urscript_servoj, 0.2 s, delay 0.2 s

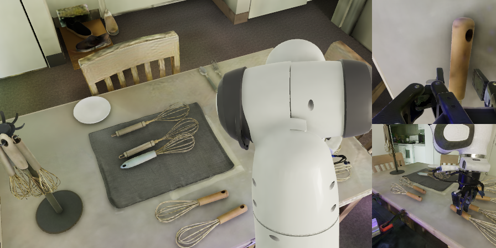R joints -2 30 -37 -134 18 151 54, 341 -343 32, -19 -4 -98, 94 -30 -16, 41. Camera -28 204 958, 59 -24 -77, -37 -93 0
servoj([-0.0361, 0.5193, -0.6378, -2.3356, 0.3146, 2.6274, 0.9403])
rq_move(138)

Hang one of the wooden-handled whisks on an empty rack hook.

servoj([-0.0744, 0.5562, -0.5994, -2.3136, 0.3429, 2.6323, 0.9254])
